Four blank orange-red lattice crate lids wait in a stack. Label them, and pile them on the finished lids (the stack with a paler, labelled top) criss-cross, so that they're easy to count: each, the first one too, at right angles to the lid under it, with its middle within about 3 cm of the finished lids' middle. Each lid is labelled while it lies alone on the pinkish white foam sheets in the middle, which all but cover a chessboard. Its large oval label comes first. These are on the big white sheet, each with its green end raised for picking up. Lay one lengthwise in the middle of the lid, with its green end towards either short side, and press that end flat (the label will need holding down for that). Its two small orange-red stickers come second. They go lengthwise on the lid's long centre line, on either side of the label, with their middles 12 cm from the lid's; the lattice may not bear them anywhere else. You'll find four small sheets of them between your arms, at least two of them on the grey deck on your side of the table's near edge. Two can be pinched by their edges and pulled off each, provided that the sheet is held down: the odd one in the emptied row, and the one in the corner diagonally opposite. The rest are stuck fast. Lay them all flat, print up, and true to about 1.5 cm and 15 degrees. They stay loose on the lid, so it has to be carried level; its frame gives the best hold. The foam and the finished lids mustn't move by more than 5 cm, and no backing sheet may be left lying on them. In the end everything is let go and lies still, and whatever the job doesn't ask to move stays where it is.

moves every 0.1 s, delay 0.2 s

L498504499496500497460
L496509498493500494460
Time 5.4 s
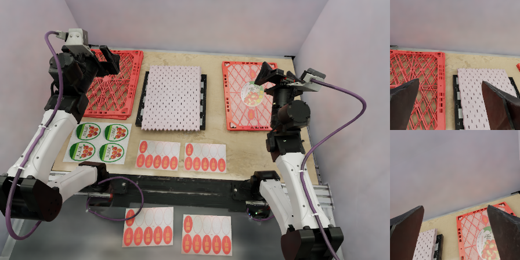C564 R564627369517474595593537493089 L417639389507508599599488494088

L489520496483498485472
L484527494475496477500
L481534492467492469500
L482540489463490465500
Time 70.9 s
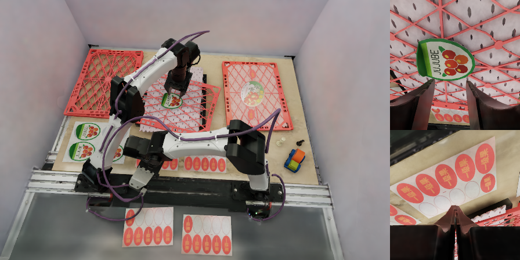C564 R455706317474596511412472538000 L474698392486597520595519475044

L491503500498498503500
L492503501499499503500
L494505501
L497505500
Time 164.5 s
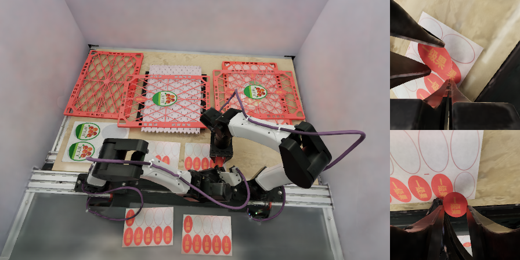C564 R524713320505600498599494489032 L516717313542557571544555430000

R498495502 L492514501498500505500
R499498502 L493514501498500505500
L492514501498500505500
L492514501498500505500
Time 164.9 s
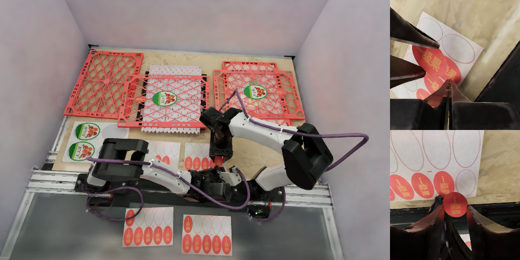C564 R523711320505600500599495489032 L516717313542557571544555430000

L493514501498500505500
L493514501498500505500
R496498509500495500490 L492503501498500505500
R492496517500489501490 L493493501498500505500
R482490540500474501490 L485473502495499505500
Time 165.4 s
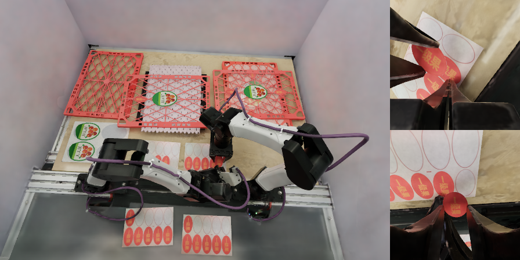C564 R523711321505600500599495489032 L516717313542557571544555430000

R477488557500461500490 L478453502491497506500
R471486574501449500490 L452448505479492506540
R471486580502441500490 L437444507469486502540
R472487582502435499490 L422451508462481501540
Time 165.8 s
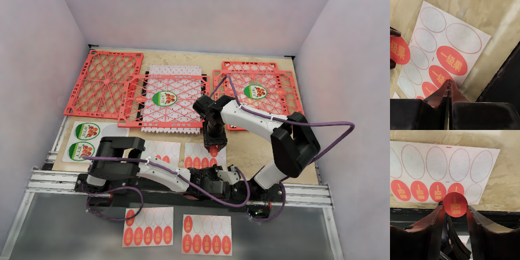C564 R512705341502600505598497521032 L508711315533567566541553425023

R474490581502433497490 L409466505459479505510
R475495581503431496490 L402480498457478510506
R476500580503431495490 L401485492456479513500
R478506579504431494490 L406483489458479514500
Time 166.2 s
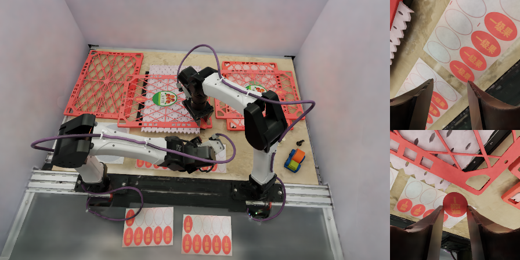C564 R499700369497599511569494572032 L484701323517588543558527423048

R477509579505432493490 L410479487460480514500
R486522559501445493490 L430480484468486512500
R493532539497458492490 L449480483476492509500
R503534515494473493490 L473481483486499504500
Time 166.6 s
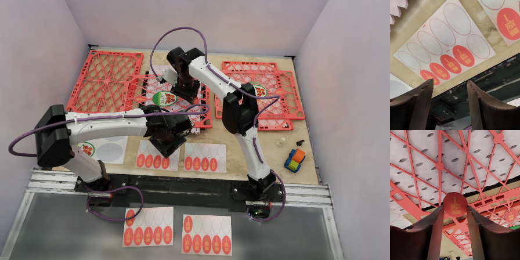C564 R489701393493598517520484597032 L458699326495599512574512434048

R505529505494484495490 L488482486492502500500
R505518501496491498490 L496483491497503497500
R504513501497494499490 L499484495499502497500
R504513501497496500490 L499484498500501497500
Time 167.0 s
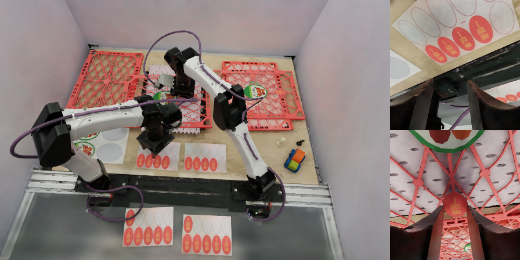C564 R490706395496599513505487599032 L454698323490600503574509434048

R503512501497497500490 L499484498500501497500
R503512501497498500490 L500486499501501496500
R503512501497498500490 L501490500501501497500
R503511501497498500490 L501496500
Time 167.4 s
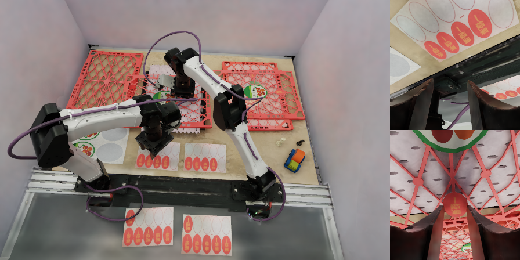C564 R490706395496599513503487599032 L454696322492600502574507433048

R501511500
R499509499 L501502501
R497506498 L501502501
R496502499 L501502501
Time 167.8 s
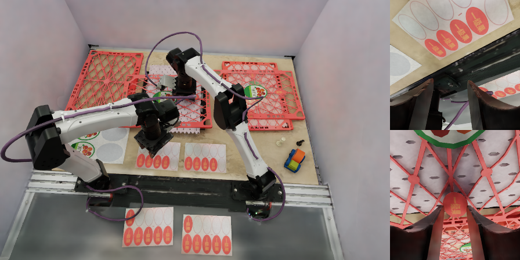C564 R492709395497599511501489599032 L454694322494600503574506433048

R496499500 L501502501
R497499500 L501502501
R498498501 L500502501
R499497502
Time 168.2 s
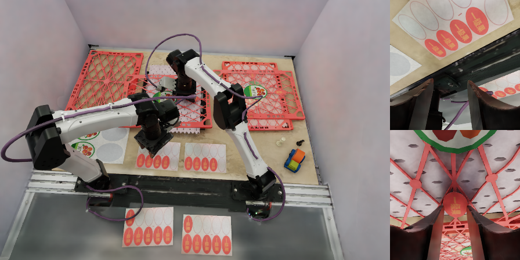C564 R491710394496599509501491600032 L454694322494600503574507433048

R499497501
R499497501
R499497501
R500497501
R500497501
R500498501
R500497501
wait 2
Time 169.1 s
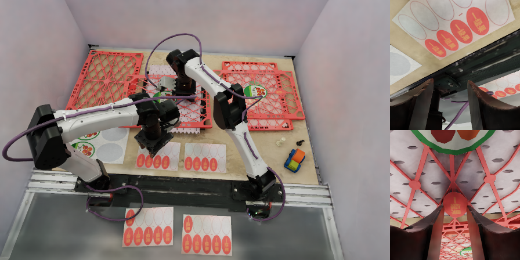C564 R491710395495599510501490599032 L454694322493600503574507433048

R501501498
R501501498
R501505498 L495501504500495500500
R501508498500502500490 L489501508500490500500
R501508498500502500514 L473502519500477500500
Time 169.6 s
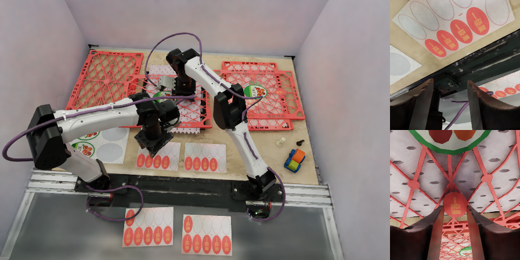C564 R490709395495599511501489599032 L453694323493600502575507434048

R501507498500502500509 L460503527500465500500
R500500501501502501506 L446505533500454500500
R500500496 L442504536501448500500
R500491497 L442505537501446500500
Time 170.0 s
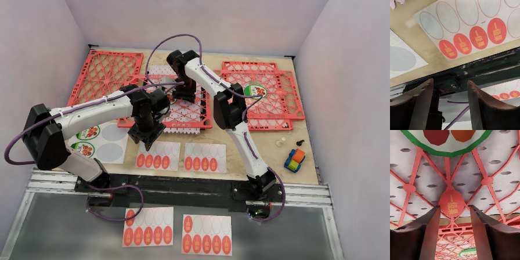C564 R491711396496599511502489599040 L440695334492600499593507465048

R500482497501501501500 L443506537501446500500
R491468484500500503500 L444507537501446500500
R481455471500500504500 L445508539501445500500
R465450449497499506508 L447508543501445500500
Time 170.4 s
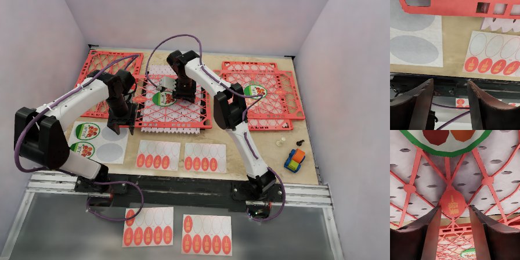C564 R491711394496599510503490599039 L420696345494600495597507522048

R451449433496498508508 L447505547503444500500
R445454423495498510506 L447504548504444500500
R447460420494499510500 L447503547504443501500
R461479435494501508500 L448504547503442501500
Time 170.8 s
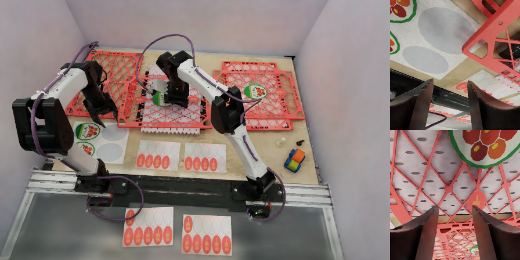C564 R475700376490599506499494600047 L402698358497600492570508571048

R473496450495503505500 L448504547502442500500
R487507474497504503500 L459513538502451500500
R492508492500504504500 L470521529502461500500
R493499503502503505500 L487522516501476500500
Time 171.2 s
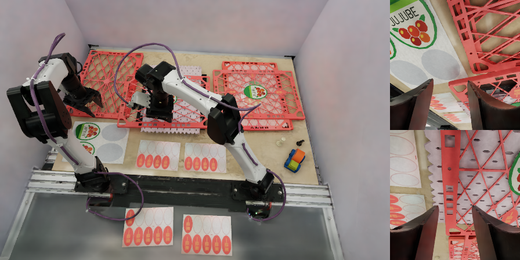C564 R467700359488599499499501600047 L387700370499600493530507595048

R493490505503501506500 L495518510501485500500
R492485506503500506500 L500512507502492500500
R494484505503500506500 L501508503501494500500
R495484505503500505500 L503507500500496499500
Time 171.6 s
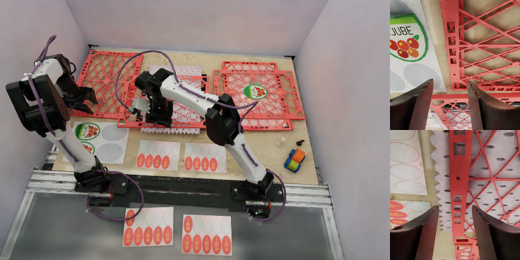C564 R466704359488599499501501600047 L384705374500600494513506599048

R495484505503500505500 L503506498499496499500
R496486504503500504500 L503506497499497499500
R497489504502500503500 L503506497498497499500
R497493504 L503505497499497499500
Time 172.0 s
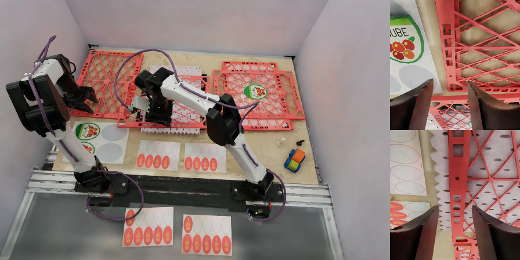C564 R466702359486599500501500600047 L384706374500600495512505599048

R498497503 L502503499
L501502499
R501503499
R501503499
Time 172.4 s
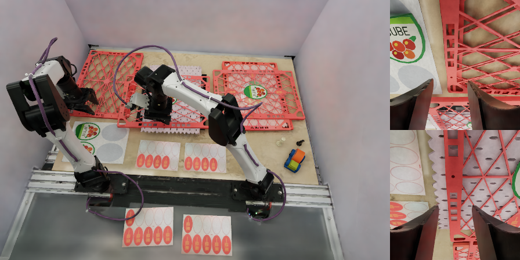C564 R465699360483599502501498600047 L385707373501600493509507599048

R501503499
R501503499
R501503499
R501503499
R501503499
R501503499
R501503499
R496514501500501501500 L498512504501501501500
R492526503501501502500 L497524508503501502500
R493533502 L498531506
R496534501500502501500 L500533502500501500500
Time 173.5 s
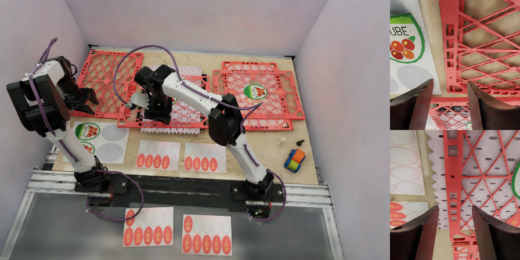C564 R464701361483599502501498600047 L384708375501600495509505600048

R497527501500502501500 L500526500499501500500
R499521500500502500500 L501520499
R499515499 L501513498
R499512499 L501508498
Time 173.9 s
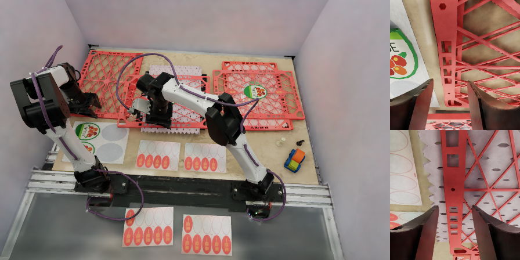C564 R465709360484599502501499600047 L384717374501600494509506599048

R500509500 L500504500
R500509500 L500503500
R501509499 L501503499
R501509499 L501503498
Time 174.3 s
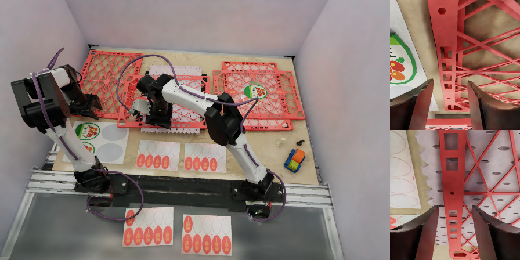C564 R464710361483599502502498600047 L384718374501600495509505600048

R501508499 L501503497
R501505500 L501503498
R500504500 L501501499
R501504500 L500500500
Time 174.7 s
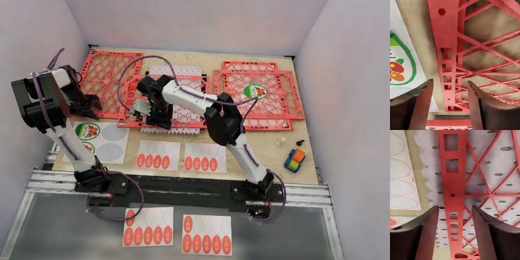C564 R464711360483599502503499600047 L385719374501600494509506599048

R501503500
R501503500
R501502500
R501502500
R501502500
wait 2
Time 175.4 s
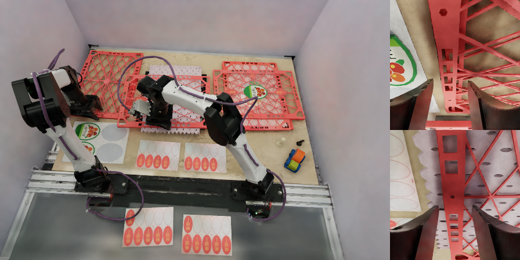C564 R465711360484599502503499600047 L385719374501600494509506599048

hold
hold
R500500500500500500462 L500499500499500500461
R500499500500500500462 L499499500499500500461
R500499500500500500473 L499499501499500500474
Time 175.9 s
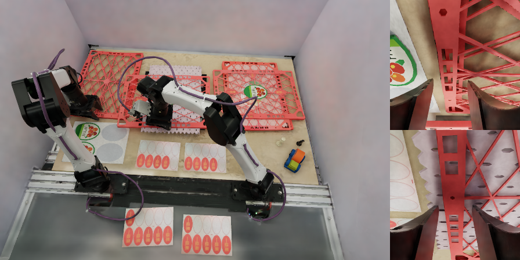C564 R465712360484599502503499600036 L384719374501600494509506599036

R500499500500500500485 L499499501500500500491
R500499500500500500485 L499499501500500500491
R500499500500500500485 L499499501500500500491
hold
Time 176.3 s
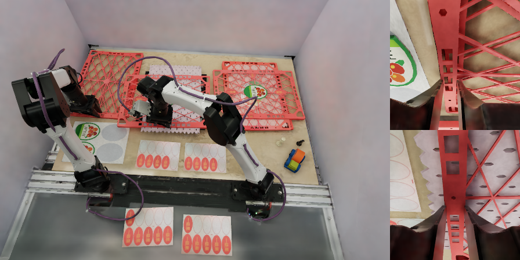C564 R465712360484599501503499600025 L384719374501600494509506599019

hold
hold
hold
R500494500 L500495500
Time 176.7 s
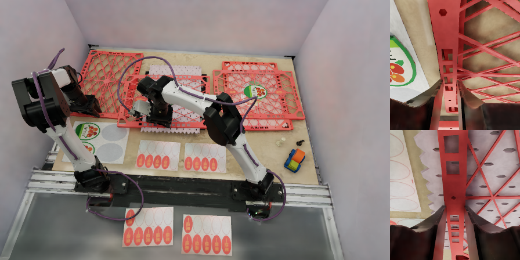C564 R465712360484599501503499600025 L384719374501600494509506599019

R500490500 L500490500
R500483500 L500483500
R500476500 L501478501
R499479501 L501481501
R498484502 L501485502
R499491501 L501488502503499501490
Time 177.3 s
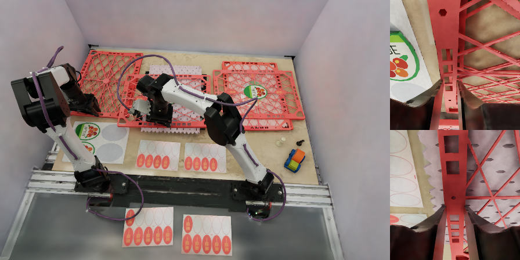C564 R465708360485599501503500600025 L384716374501600491510509599019

R498492501 L501489503503500501490
R497493502 L500489502503499501490
R496493503 L500489502503499501490
R496493503 L500490503503499501490
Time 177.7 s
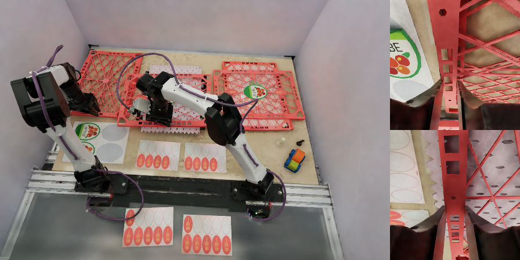C564 R466707360485599500503500600025 L384715373501600490510509599019

R497494502 L500491504504499501490
R499497501 L499495505503499500490
L499499504
L500501503
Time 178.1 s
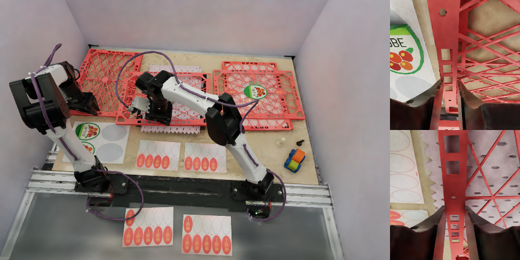C564 R465706360484599501503499600025 L384713373500600492509508599019

L501502502
L501502502
L501502502
L500502502
L500502501
hold
L500502501
L501502501
L501502501
R505492500
R510486499
R521485500500504500490 L499499500
R530484501500507500490 L500496500
